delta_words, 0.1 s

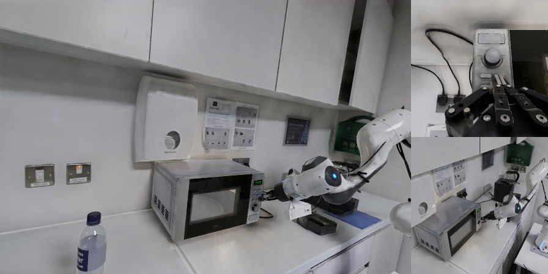R 284 339 861, -42 57 71, -86 1 -51, 0. Camera 484, 1 10 99, 99 -10 0

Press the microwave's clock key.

R left 13 up 1 away 11 ccw 1 open 1
